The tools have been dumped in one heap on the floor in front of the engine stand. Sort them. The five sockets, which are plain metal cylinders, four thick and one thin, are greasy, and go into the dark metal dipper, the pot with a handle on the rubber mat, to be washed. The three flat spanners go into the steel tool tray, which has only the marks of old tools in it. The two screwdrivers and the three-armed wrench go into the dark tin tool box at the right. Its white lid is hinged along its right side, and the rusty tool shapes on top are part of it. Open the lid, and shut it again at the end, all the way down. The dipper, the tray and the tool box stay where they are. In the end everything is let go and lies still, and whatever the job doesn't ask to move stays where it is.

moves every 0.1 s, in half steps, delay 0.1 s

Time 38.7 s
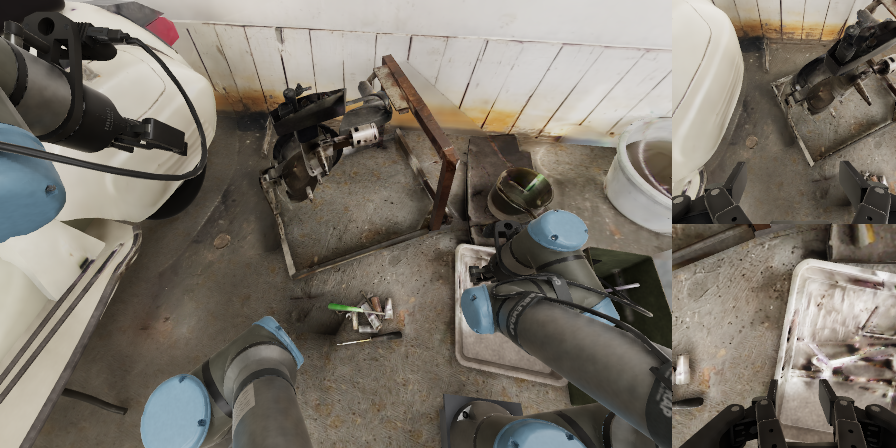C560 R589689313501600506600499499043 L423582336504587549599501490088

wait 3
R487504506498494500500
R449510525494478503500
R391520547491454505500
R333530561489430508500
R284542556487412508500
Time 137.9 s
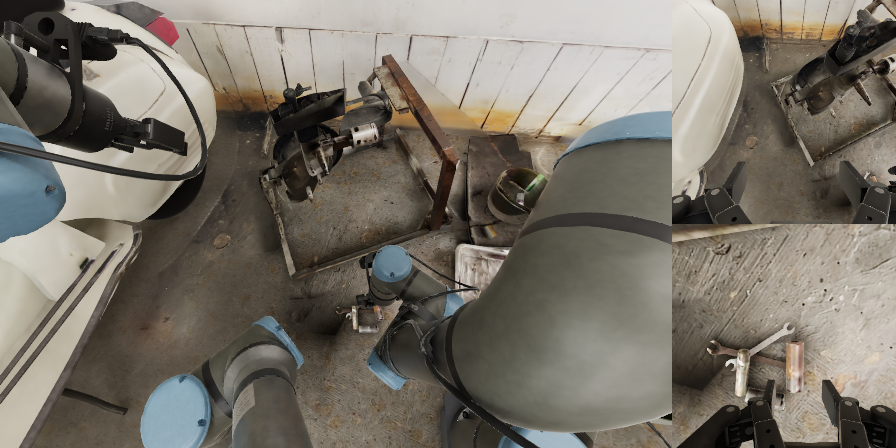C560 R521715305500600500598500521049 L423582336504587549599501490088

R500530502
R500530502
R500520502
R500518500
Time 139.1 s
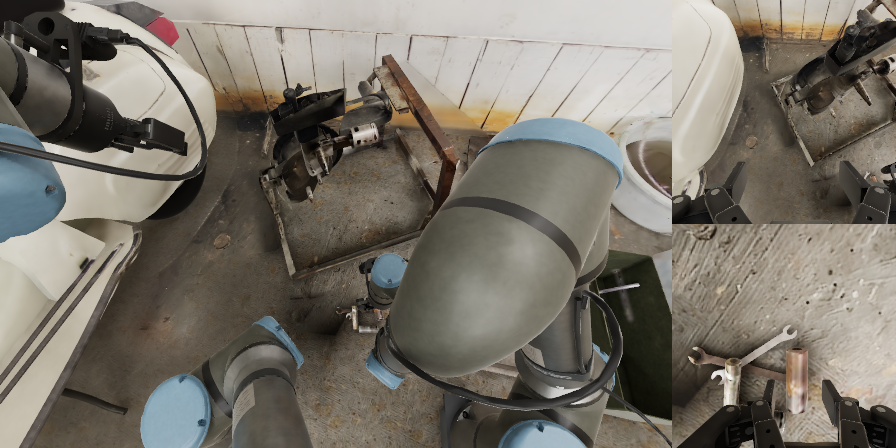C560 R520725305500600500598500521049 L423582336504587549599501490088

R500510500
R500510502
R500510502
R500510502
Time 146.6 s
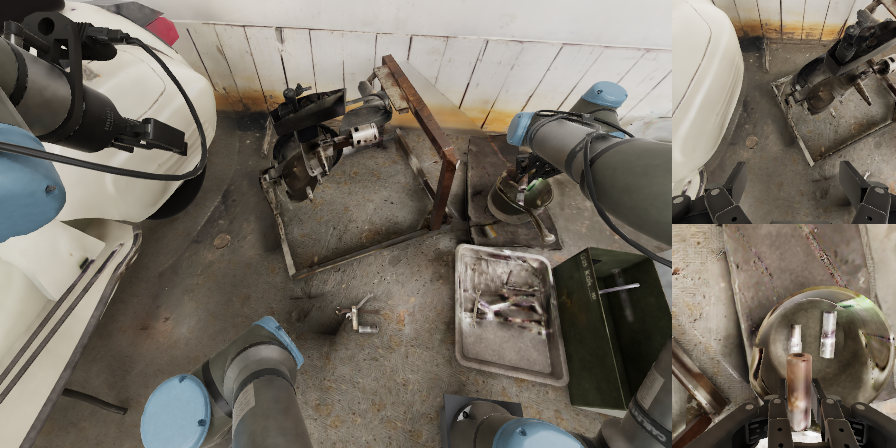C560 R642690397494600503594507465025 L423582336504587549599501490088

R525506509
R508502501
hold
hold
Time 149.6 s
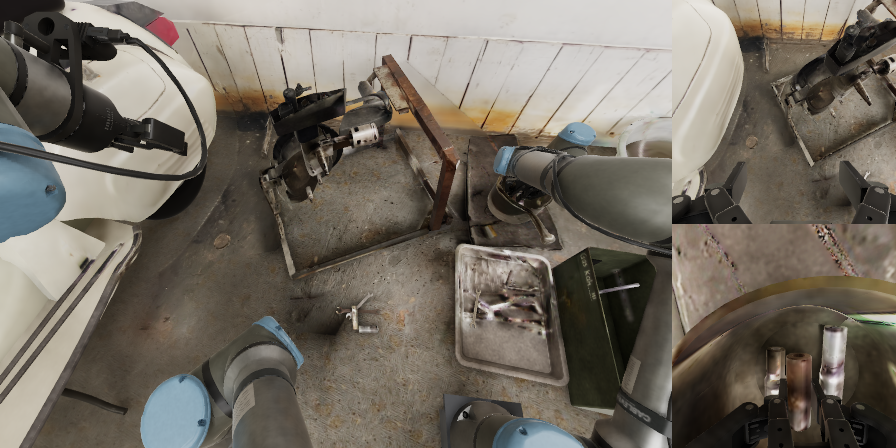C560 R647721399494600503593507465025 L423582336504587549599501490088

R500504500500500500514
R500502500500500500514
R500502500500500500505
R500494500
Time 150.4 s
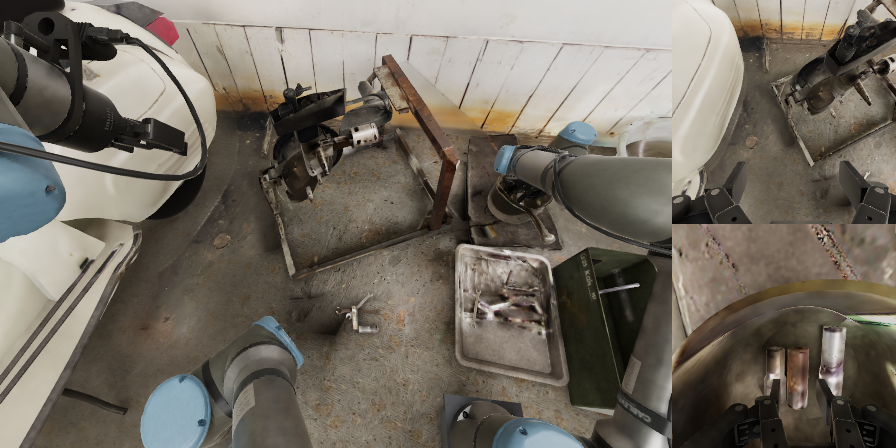C560 R647720399494600503593507465039 L423582336504587549599501490088

R500466500
R500464500
R500464500
R500464500
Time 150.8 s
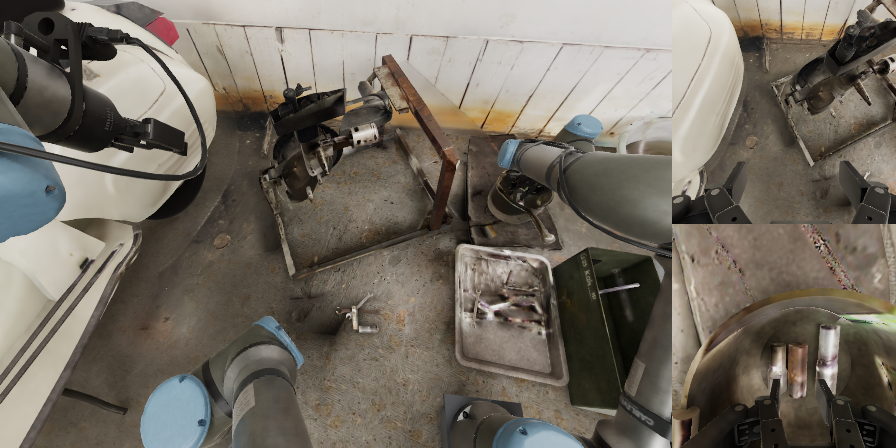C560 R647714399494600503593507465039 L423582336504587549599501490088

R500466500
R500466500
R500464500
R500464502
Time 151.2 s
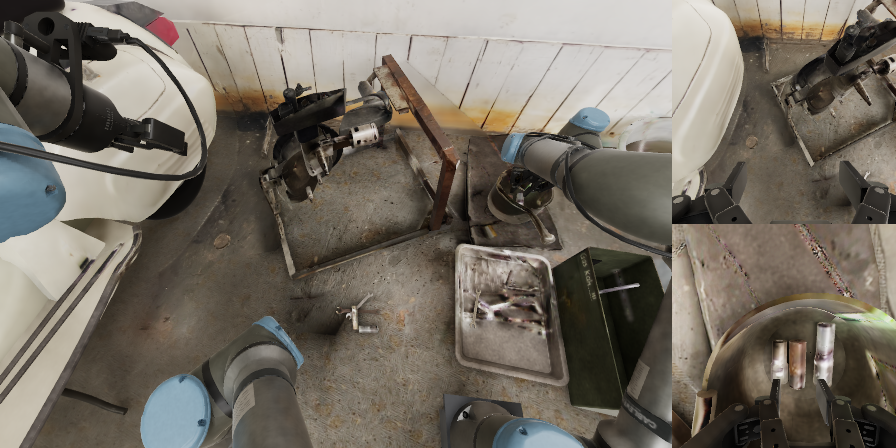C560 R647709399494600502593507465039 L423582336504587549599501490088

R500462502
R501464504
R500462502
R501464504
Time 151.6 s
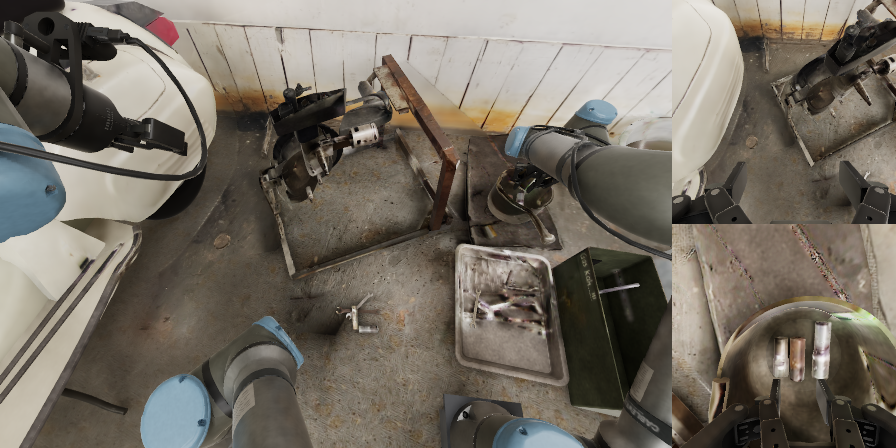C560 R647703399494600502593507465039 L423582336504587549599501490088

R500462502
R500464502502500500508
R500462502502500500508
R500464502500500500507
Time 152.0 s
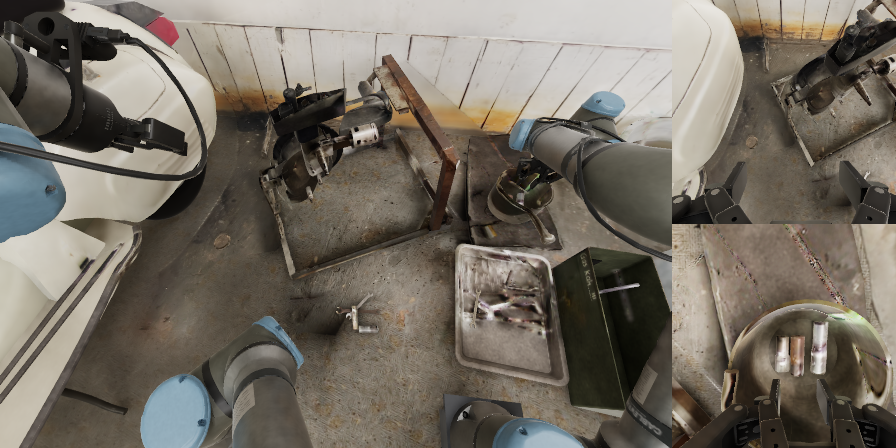C560 R647697399494600503593507465043 L423582336504587549599501490088

R500464500
R500474502
R500484502
R500494502
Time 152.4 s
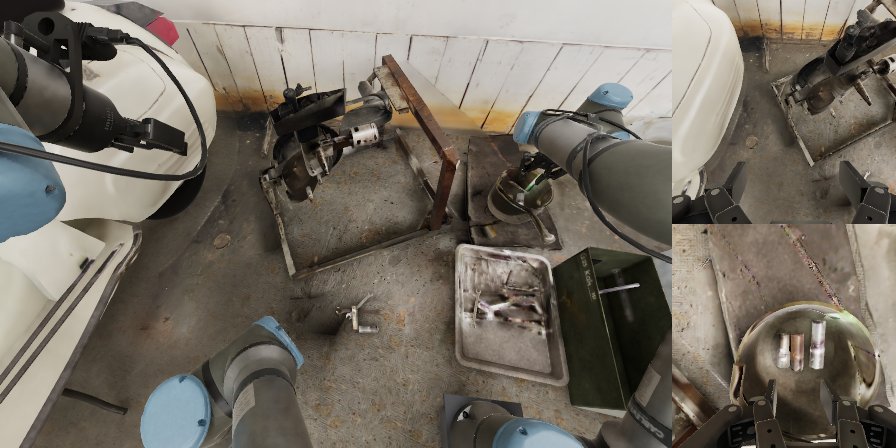C560 R647693399494600502593507465046 L423582336504587549599501490088

R500496502
hold
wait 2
R492496497502498500500
R468492488502492500500
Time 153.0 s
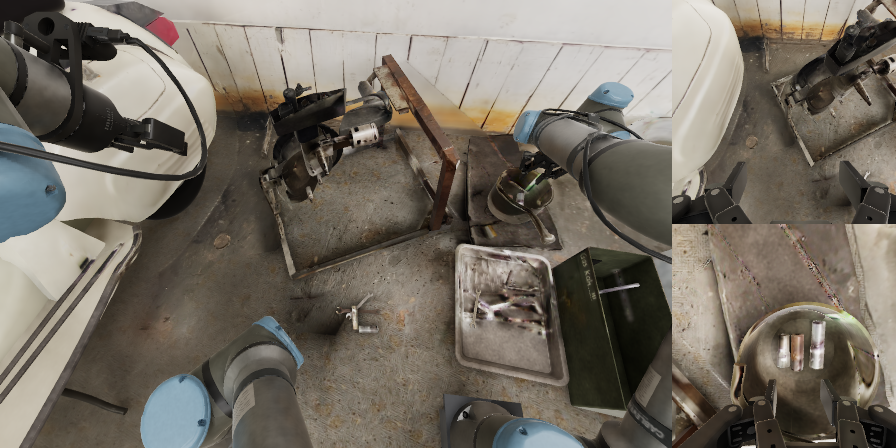C560 R647692399494600503593507465046 L423582336504587549599501490088

R434488473500484500500
R399484453500476500500
R376480434500472498500
R361480412502466498500
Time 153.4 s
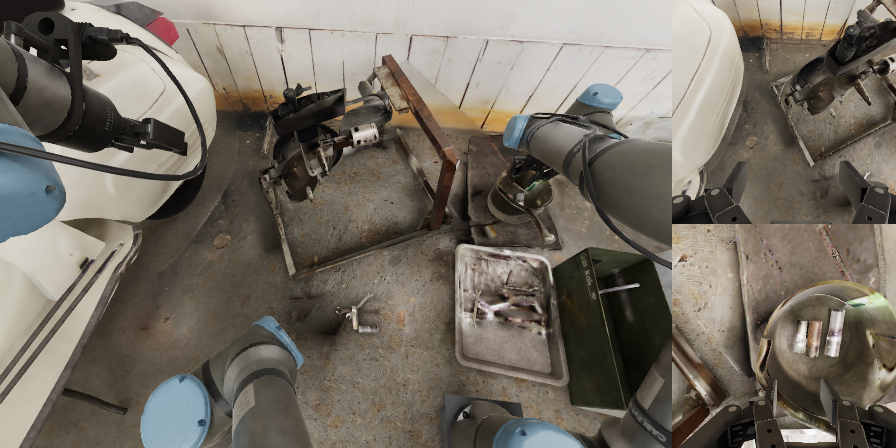C560 R635690393494600503596507474046 L423582336504587549599501490088

R354482393502462498500
R355486372502460498500
R364490359502460498500
R379496351500460498500
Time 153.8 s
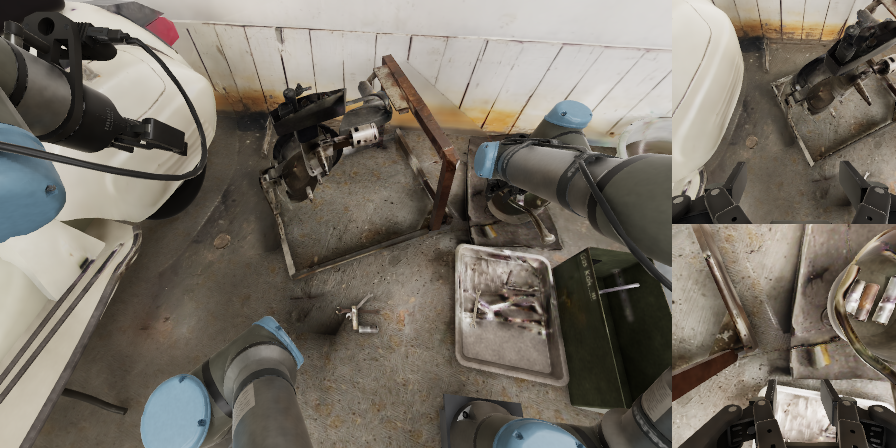C560 R609686374495600502600505497046 L423582336504587549599501490088

R395502351500462498500
R416506358500466498500
R437508375502472498500
R457508403502478500500
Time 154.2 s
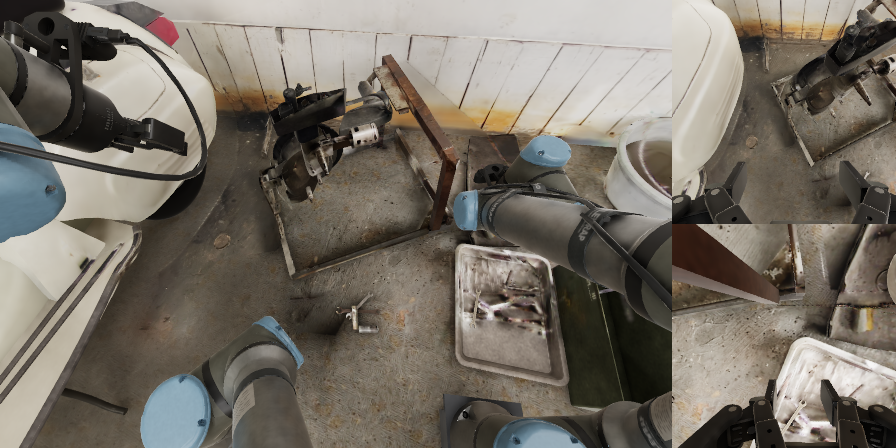C560 R591686348496600502598504520046 L423582336504587549599501490088

R474508439500486500500
R488506471500494500500
R497504490
R499502496
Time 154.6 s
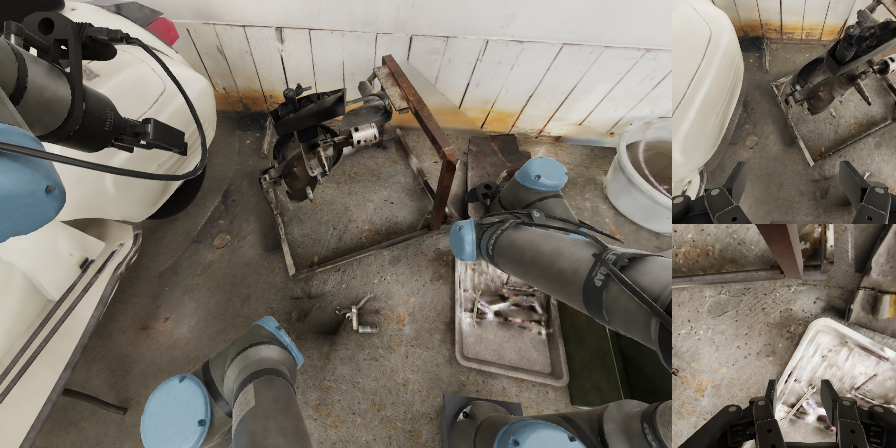C560 R587687338496600502596504528046 L423582336504587549599501490088

hold
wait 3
R490504499500496500500
R463514497500486500500
R425530494500474498500
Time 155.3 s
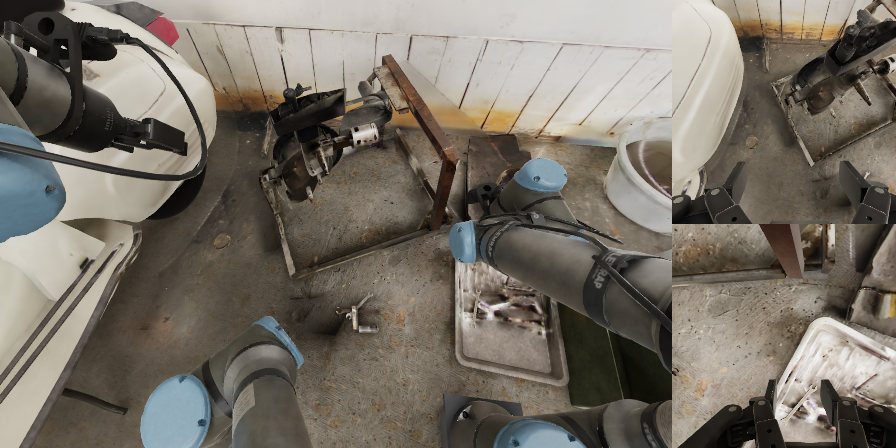C560 R586687337496600502596504529046 L423582336504587549599501490088

R385546485500460498500
R355556471500448498500
R336562454500438498500
R327564433500432498500
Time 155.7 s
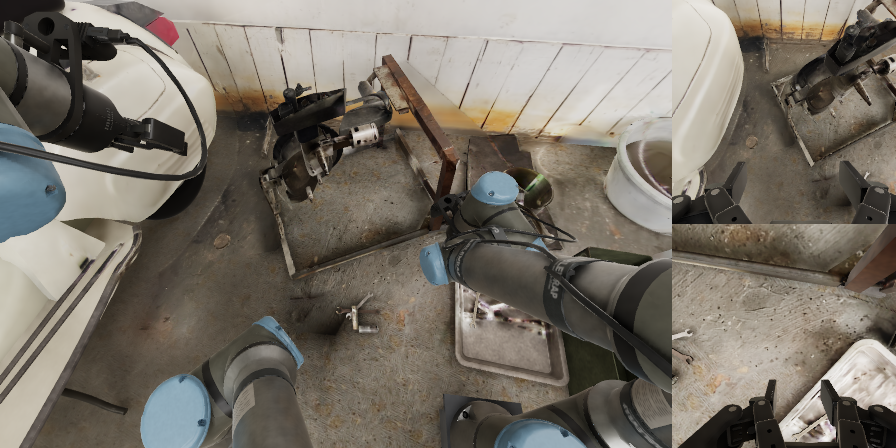C560 R565695334496600501585503553046 L423582336504587549599501490088

R327564415499428496500
R337562397499426496500
R353558387501426496500
R375552380502428498500
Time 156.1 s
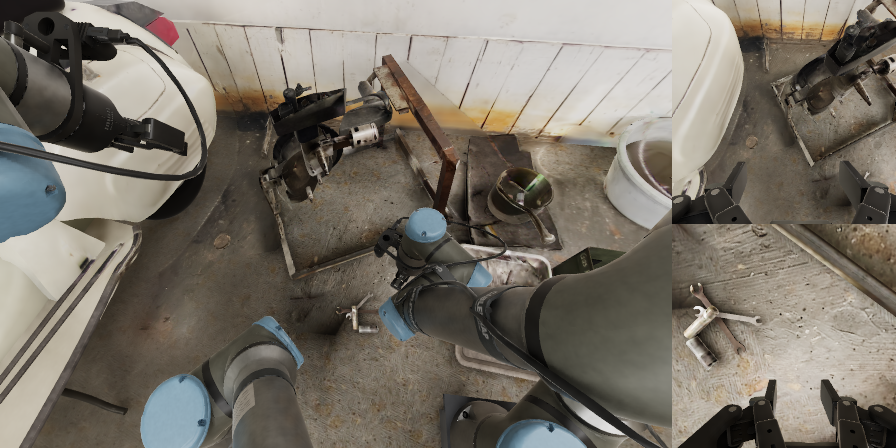C560 R534707318498600500554501584046 L423582336504587549599501490088

R397544383500432498500
R421536392500440498500
R443528407500450498500
R462520426502462500500
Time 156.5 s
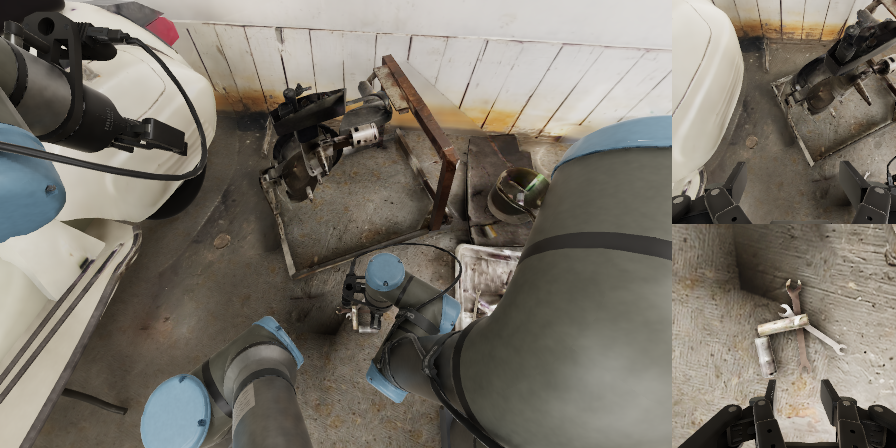C560 R516714298500600500515501599046 L423582336504587549599501490088

R478512455500476500500
R491504481500490500500
R497500496
hold
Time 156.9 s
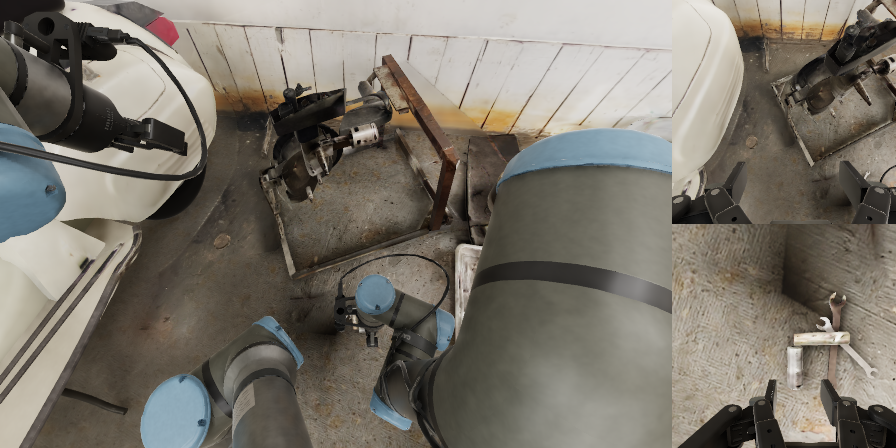C560 R513716290500600500501500600046 L423582336504587549599501490088

hold
hold
R498510500
R498522500500502500500
R500532500
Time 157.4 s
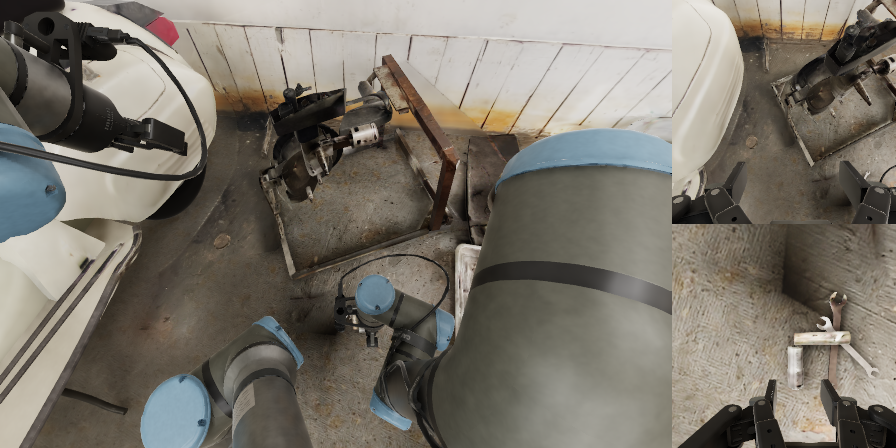C560 R513717290500600500502500600046 L423582336504587549599501490088

R500530500
R500520500
R500518500
R500518500
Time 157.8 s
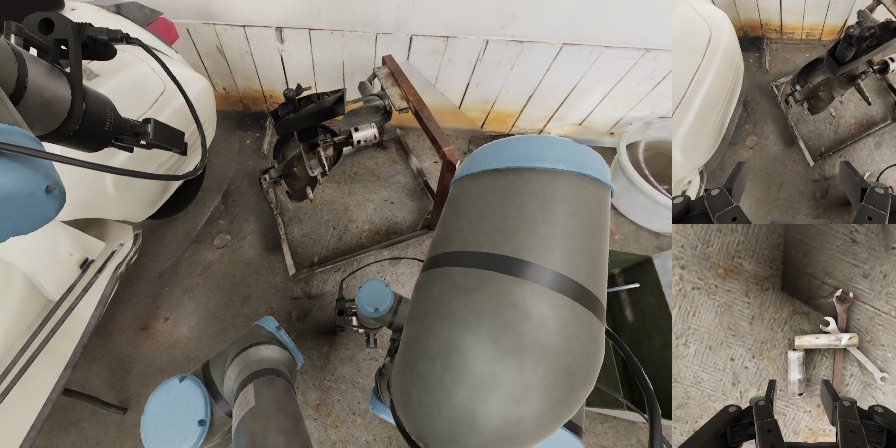C560 R513721290500600500502500600046 L423582336504587549599501490088

R500520500
R498518500
R498518500
R500518500
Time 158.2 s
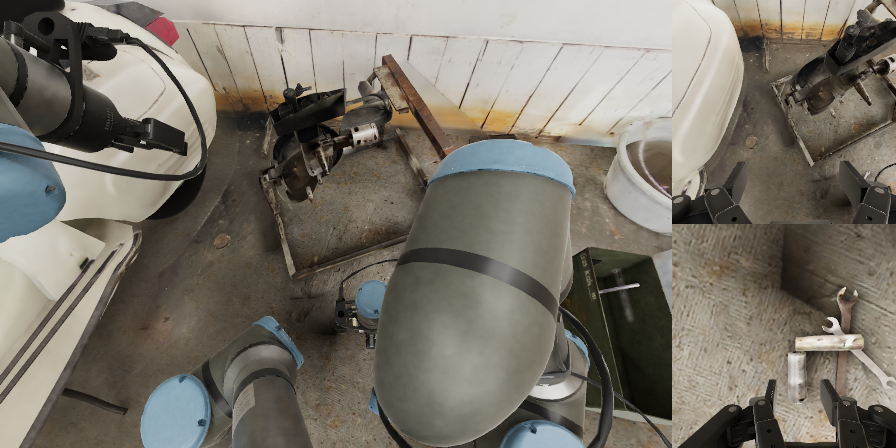C560 R513725290500600500502500600046 L423582336504587549599501490088

R500514500
R500512500
R500512500
R500512500
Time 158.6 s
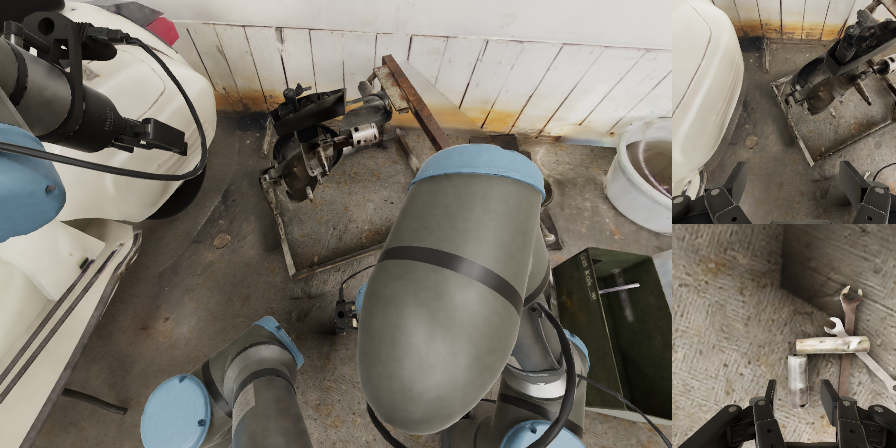C560 R513727290500600500502500600046 L423582336504587549599501490088

R500512500
R498510500
R500510500
R498506500
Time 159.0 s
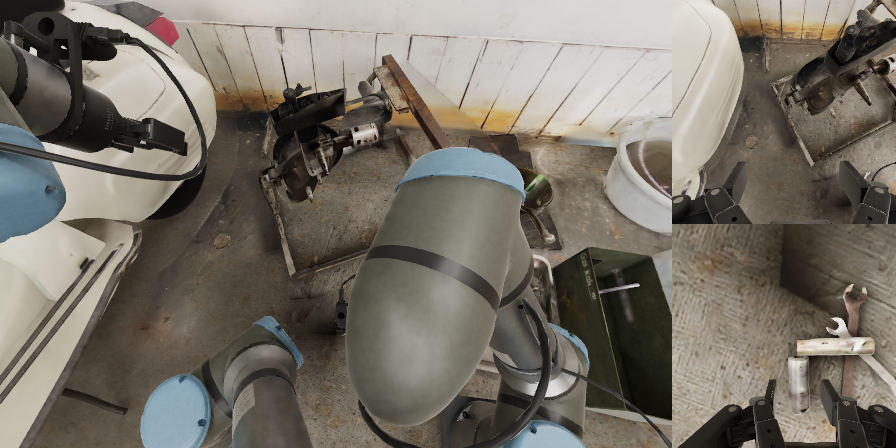C560 R513729290500600500502500600046 L423582336504587549599501490088

R500506500
R500506500
R500508500
R500506500
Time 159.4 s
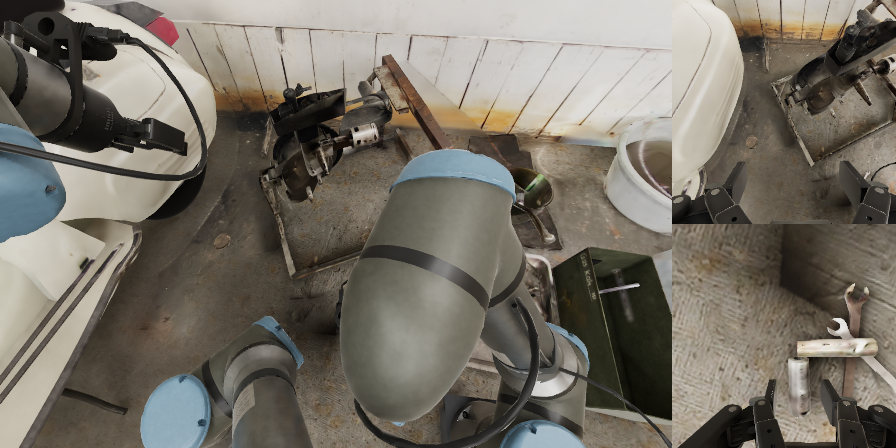C560 R513730290500600500502500600046 L423582336504587549599501490088

R500506500
R500506500
R500508500
R500506500
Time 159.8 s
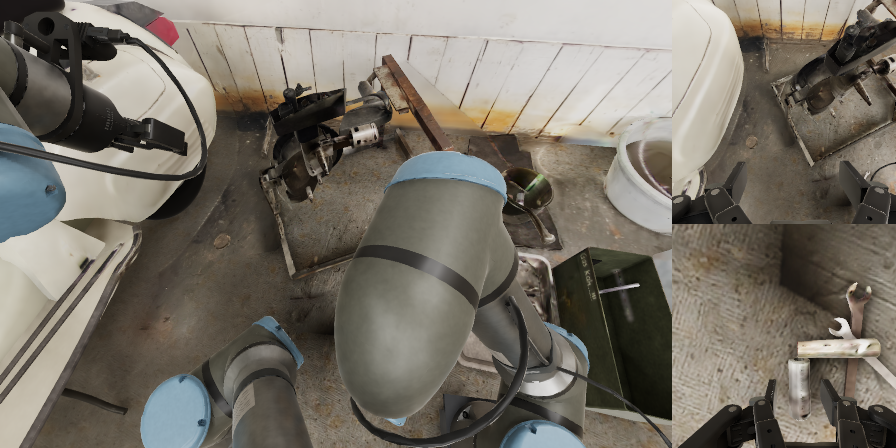C560 R513731290500600500502500600046 L423582336504587549599501490088

R500506500
R500506500
R500506500
R500504500
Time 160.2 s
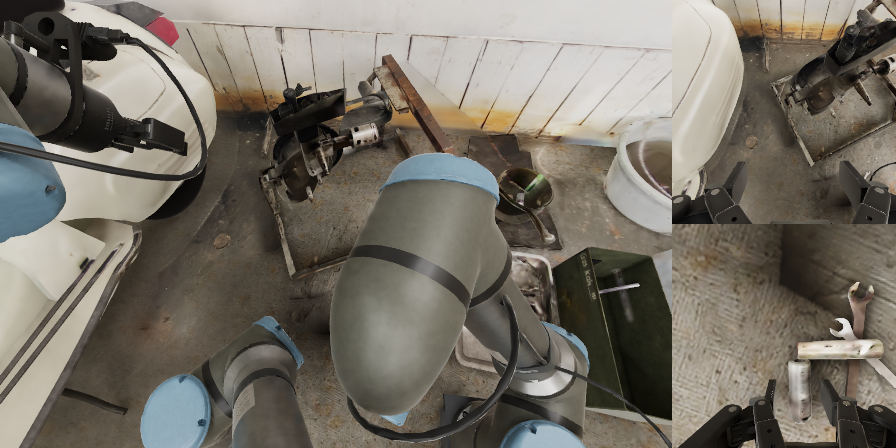C560 R513732290500600500502500600046 L423582336504587549599501490088

hold
hold
hold
R500500500500502500460
R500500500500502500460
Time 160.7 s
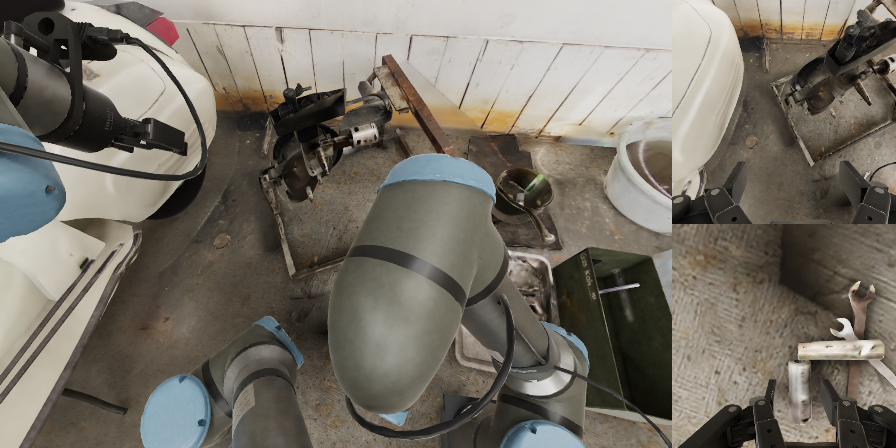C560 R513732290500600500502500600045 L423582336504587549599501490088

R500500500500502500460
R500500500500500500474
R500498500500500500477
R500498500500500500477
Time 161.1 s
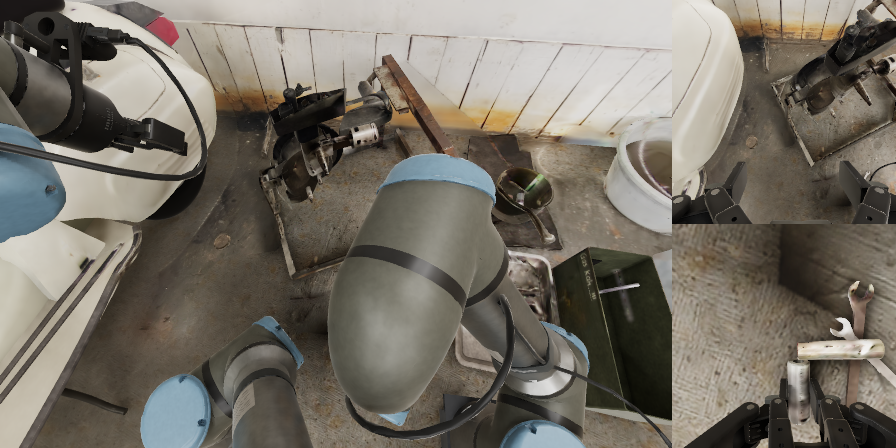C560 R513732290500600500503500600024 L423582336504587549599501490088

R500490500500500500477
R500484500
R500474500
R500470500
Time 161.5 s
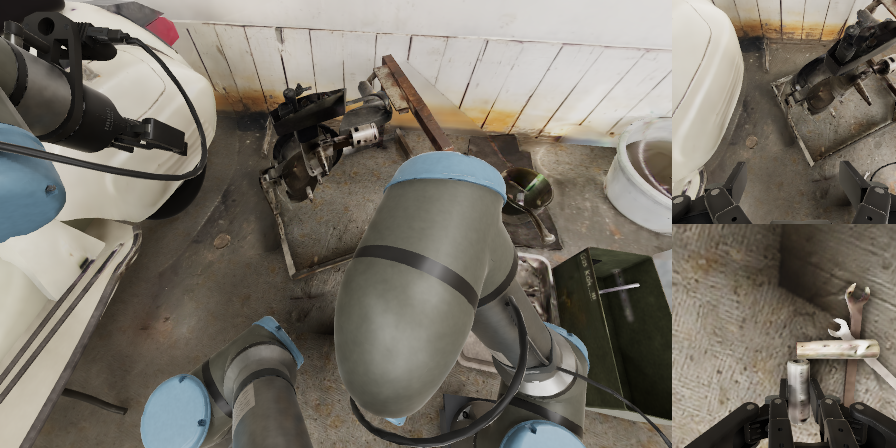C560 R512730290500600500503500600024 L423582336504587549599501490088

R500466500
R502468500
R502468500
R502468500
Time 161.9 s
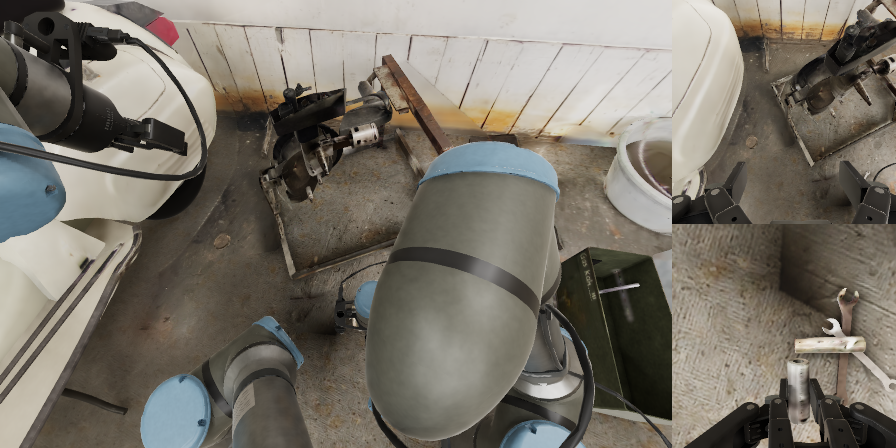C560 R512725290500600500503500600024 L423582336504587549599501490088

R502466500
R502468500
R502478500
R502490500
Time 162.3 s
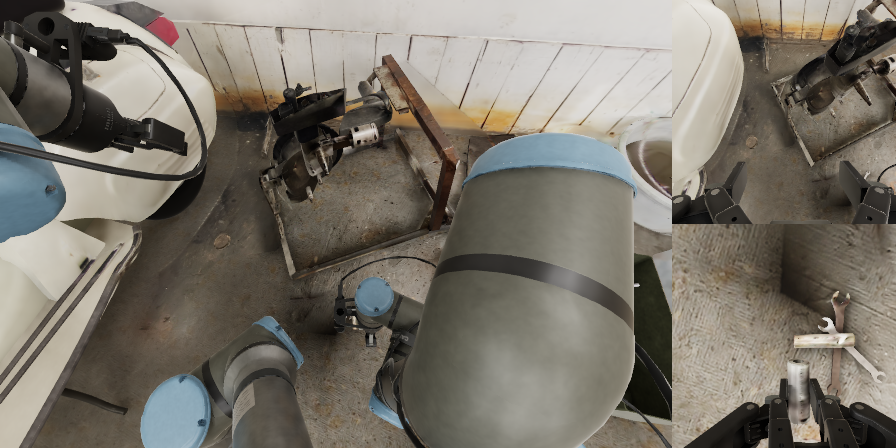C560 R512719290500600500503500600024 L423582336504587549599501490088

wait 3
R505498505500504500490
R514494526500514500490
R530486556502528500490
R548478588502544500490
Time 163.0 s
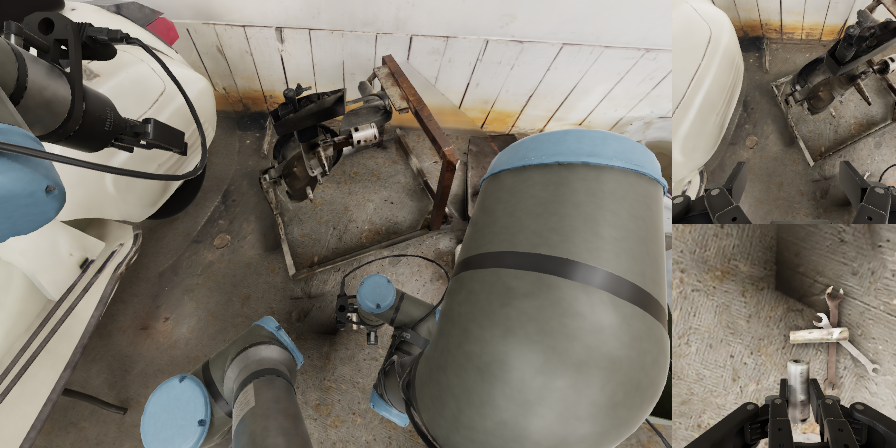C560 R514718292500600500508500600024 L423582336504587549599501490088

R573468609502556500490
R600460624502566500490
R627450630504574499490
R655442628504578499490
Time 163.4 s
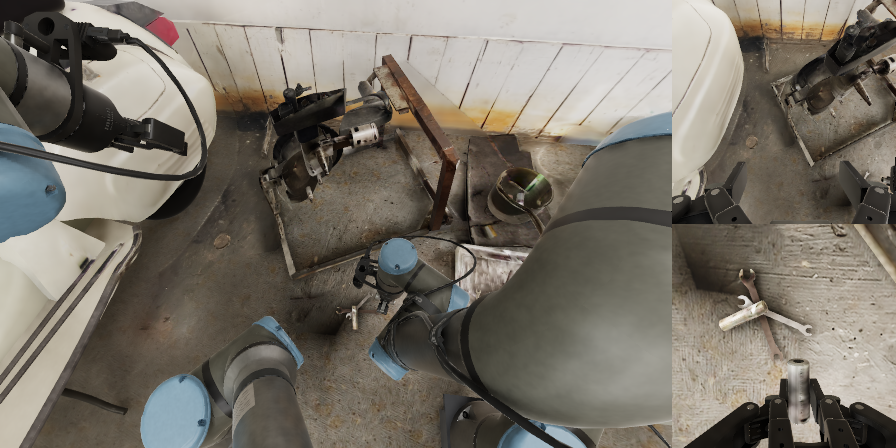C560 R528712311501600501542499591024 L423582336504587549599501490088

R677434617504582499490
R695428597502580500490
R702424575502578498490
R701426551502572498490
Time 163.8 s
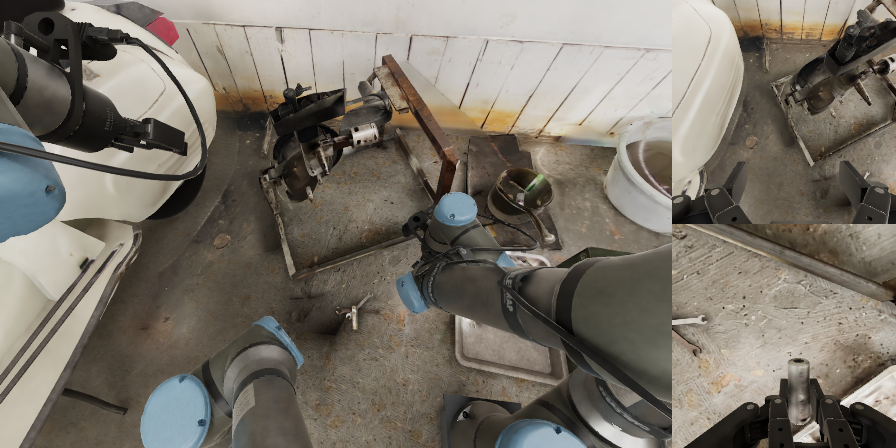C560 R560701331502600502580497559024 L423582336504587549599501490088

R688430529504564497490
R661440510502554500490
R623452499502540500490
R576470498500526500490
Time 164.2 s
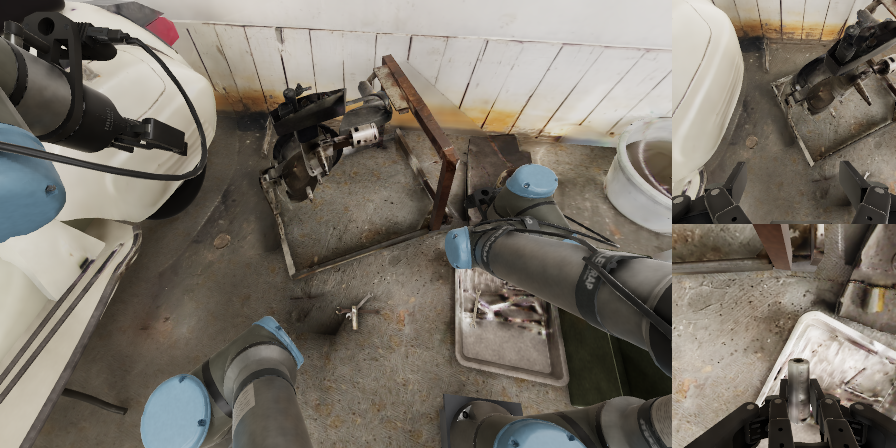C560 R593689336504600502597496525024 L423582336504587549599501490088

R534486499502512500490
R508496503
hold
hold
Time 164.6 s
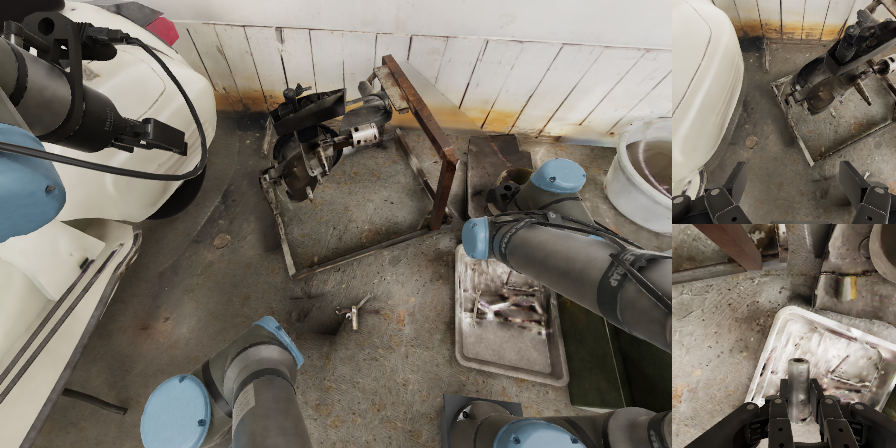C560 R599686336504600502599496516024 L423582336504587549599501490088

hold
R503498508
R512496531500506498490
R527494565500512498490
R546494599500520498490
R563494623502526500490
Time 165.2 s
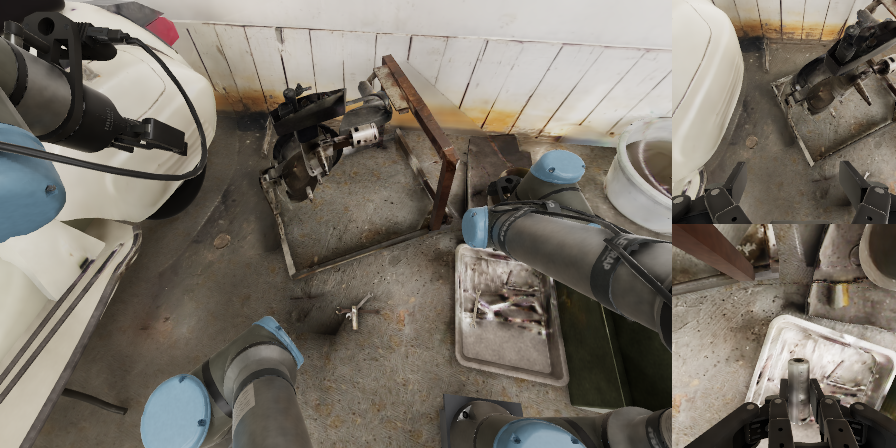C560 R602685343505600502599495512024 L423582336504587549599501490088

R579498637502530500490
R594504643502532498490
R608510643502534498490
R620514637502534498490
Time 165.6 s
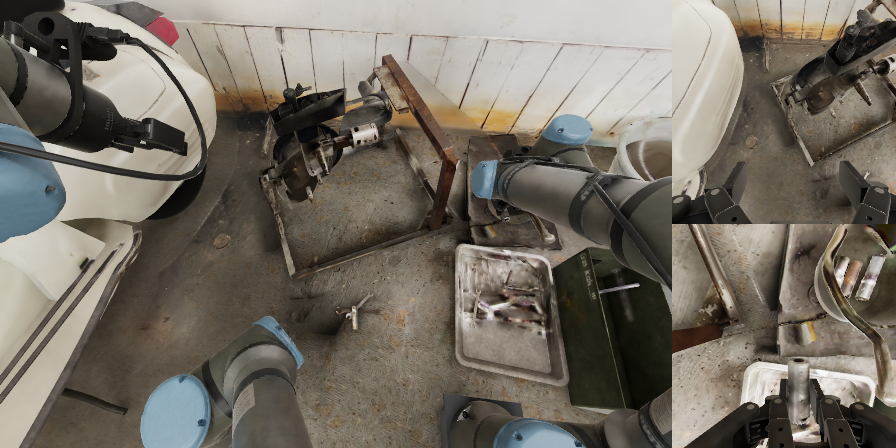C560 R617685367506600502600495493024 L423582336504587549599501490088

R624520624502534498490
R621524607502532498490
R615526587502530498490
R600524567502524500490
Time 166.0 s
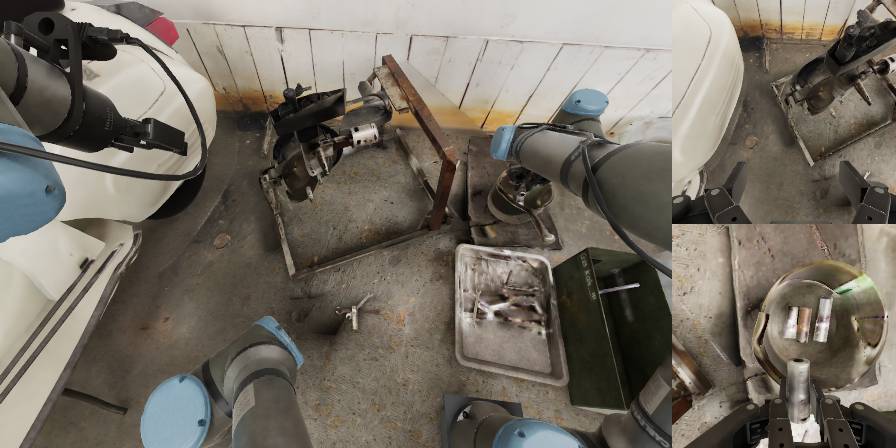C560 R638688389508600503596493473024 L423582336504587549599501490088

R579520548502518500490
R550514526500512500490
R522508511
R506504501
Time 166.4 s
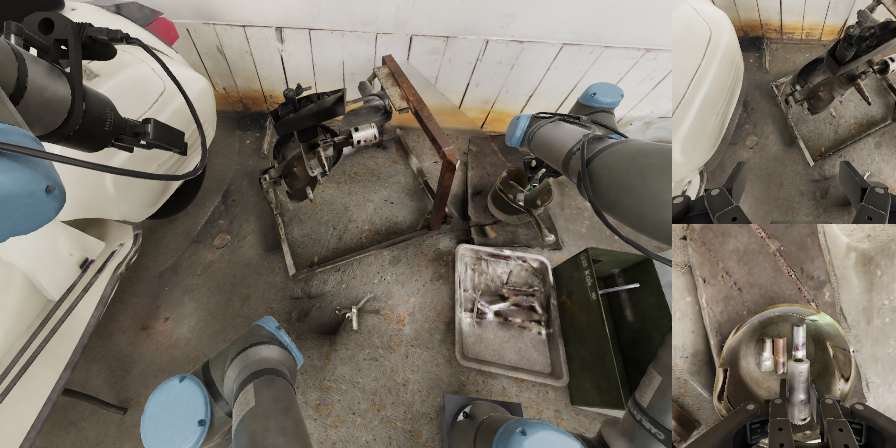C560 R651691397508600503593494463024 L423582336504587549599501490088

R500504500
hold
hold
hold
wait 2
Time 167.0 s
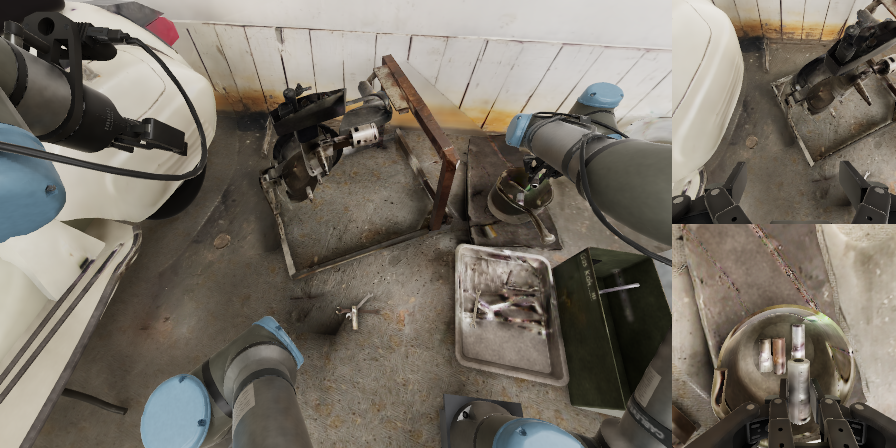C560 R651691397508600502592493462024 L423582336504587549599501490088

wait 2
R502510502
R502520502
R500530500
R500530500
R499532496
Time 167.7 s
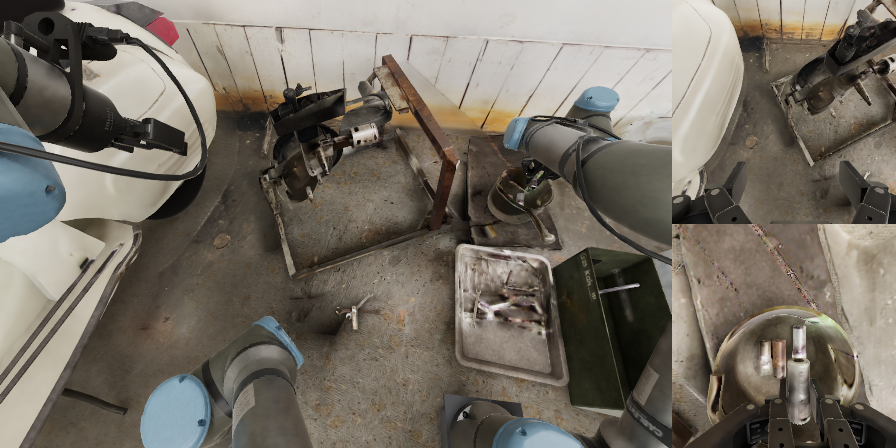C560 R651695398508600502592493462024 L423582336504587549599501490088

R500532498
R500532498
R500534498
R500534498
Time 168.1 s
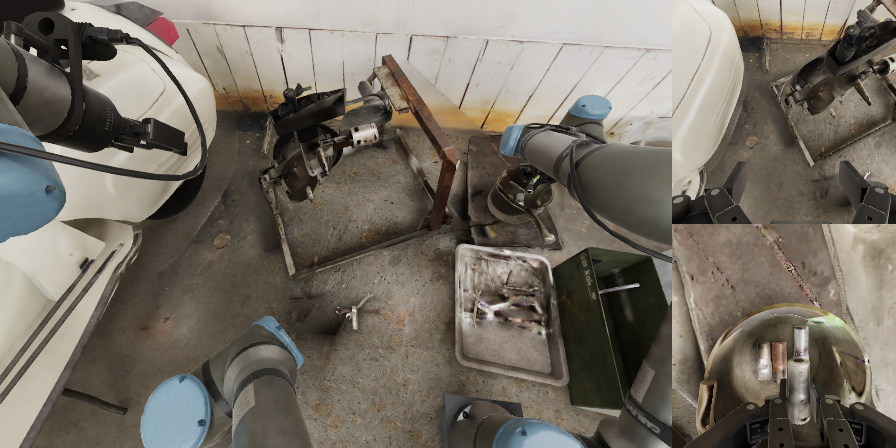C560 R651700398508600502592493462024 L423582336504587549599501490088

R499534496
R499532496
R499532496
R500532498
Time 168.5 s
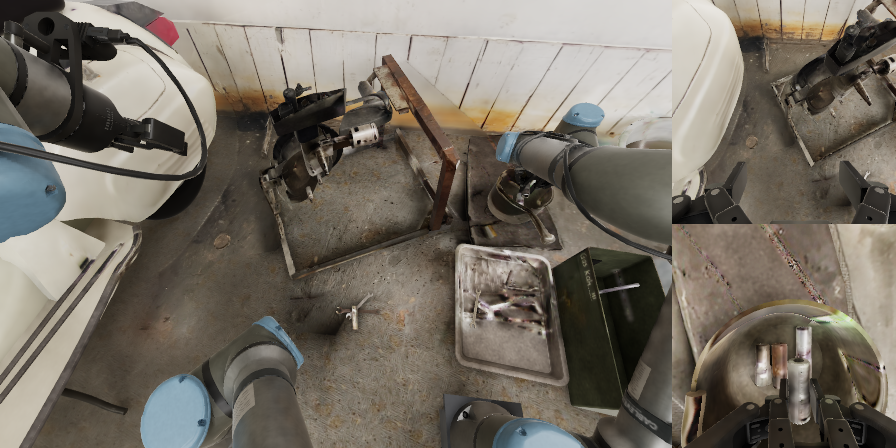C560 R651706398508600503592493462024 L423582336504587549599501490088

R500534498
R500532498
R500532498
R499532496
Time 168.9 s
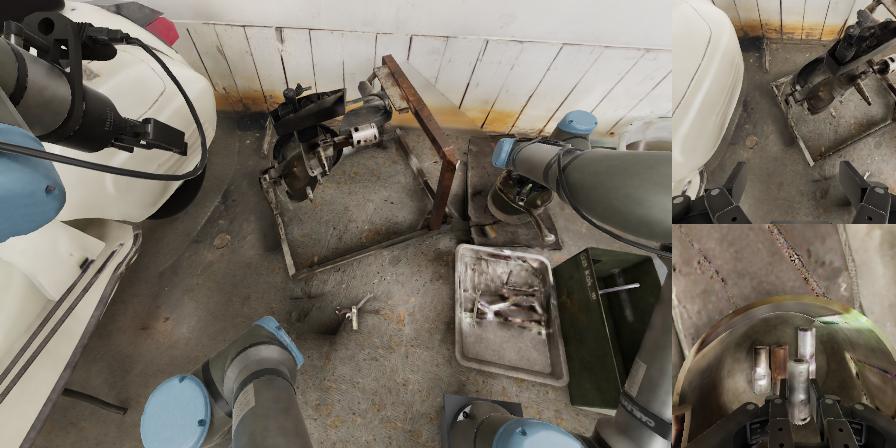C560 R651711398508600502592493462024 L423582336504587549599501490088

R500532498
R499532496
R500532498
R500526500
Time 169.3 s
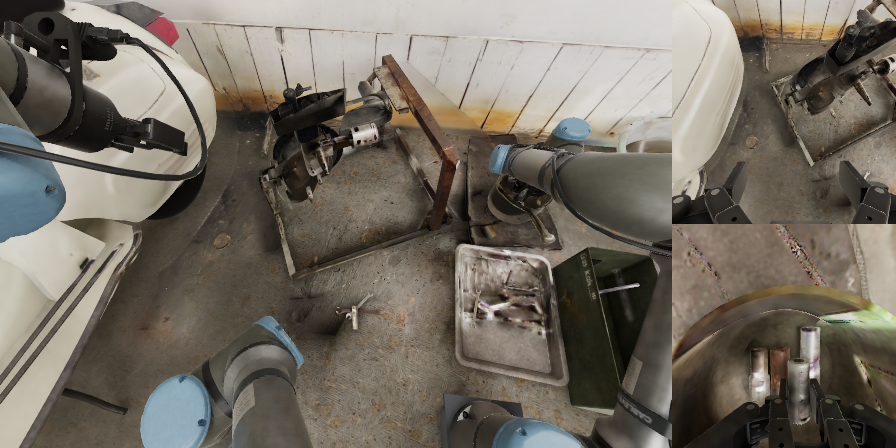C560 R651717398508600502592493462024 L423582336504587549599501490088

R500524498
R500514500
R500510500
R500506500500500500514
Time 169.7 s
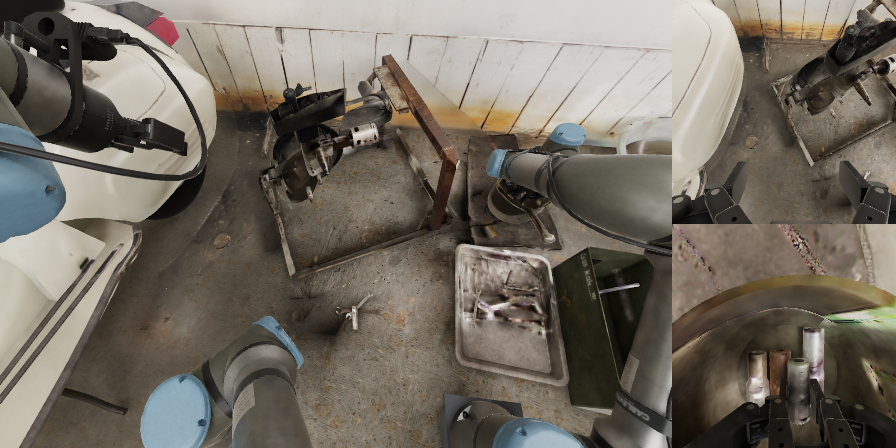C560 R651720397508600502592493462024 L423582336504587549599501490088

R500502500500500500514
R500500500500500500514
R500500500500500500505
R500494500
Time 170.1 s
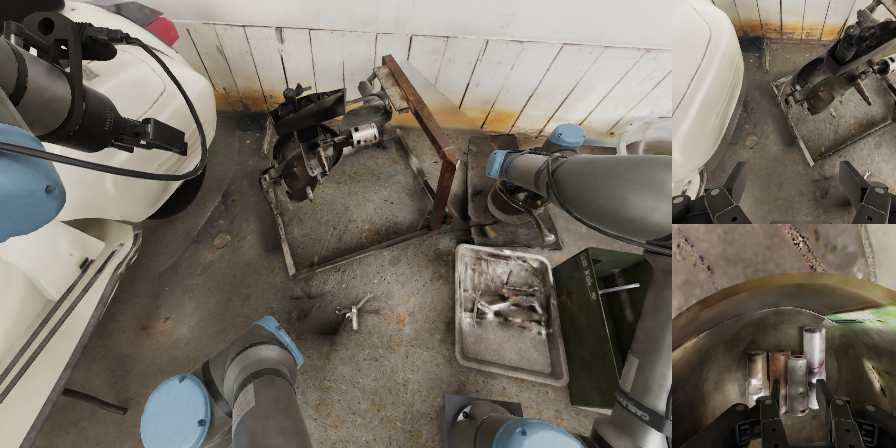C560 R651721397508600502592493462037 L423582336504587549599501490088

R500488500
R500478500
R500468500
R500464500
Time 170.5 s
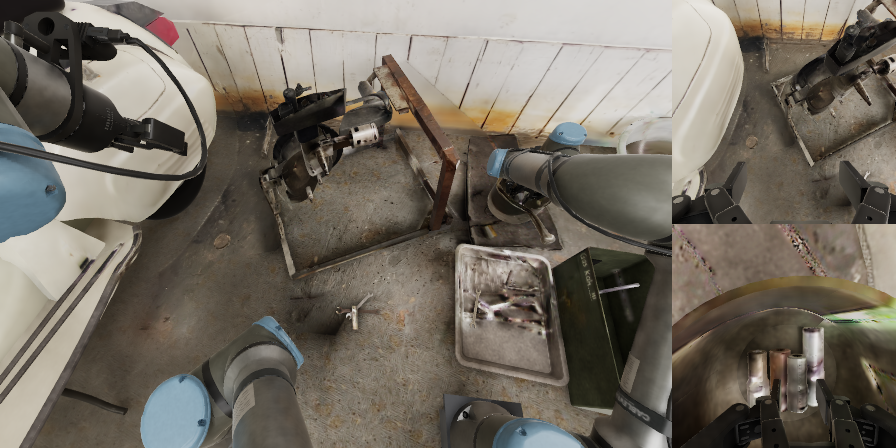C560 R651719398508600502592493462037 L423582336504587549599501490088

R500466500
R500468498
R500466498
R500464498
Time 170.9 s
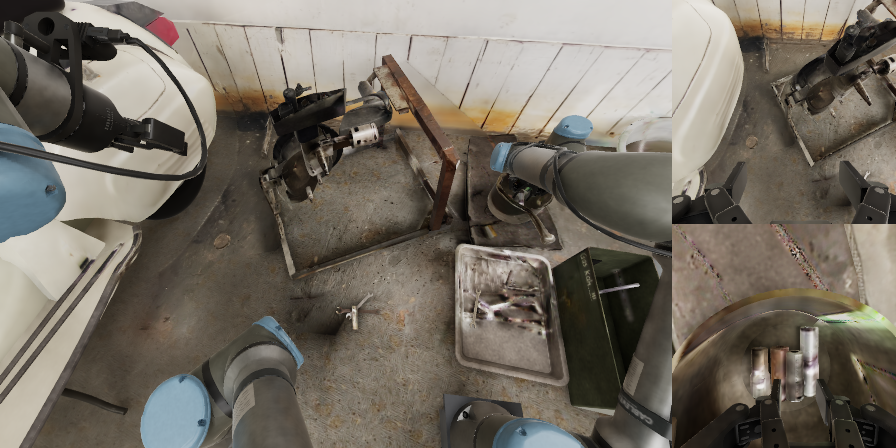C560 R651714398508600502592493462037 L423582336504587549599501490088

R500466498
R500468498
R500468500
R500466500
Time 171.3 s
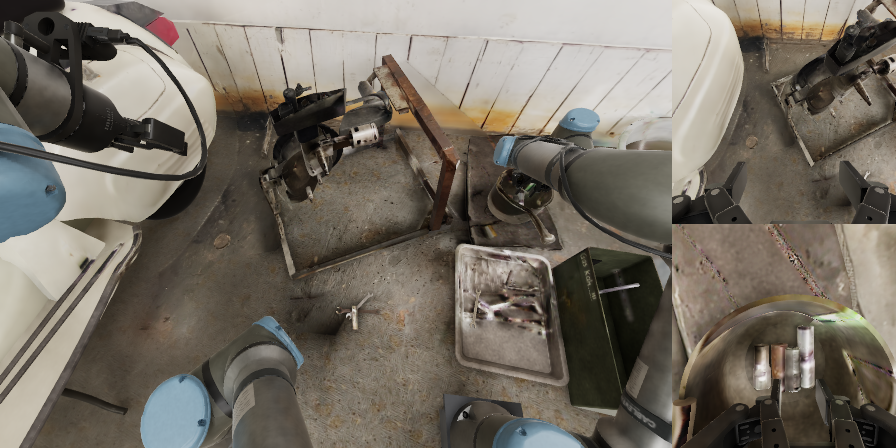C560 R651708397508600502592493462037 L423582336504587549599501490088

R500464500
R500464500
R500466500
R502466502
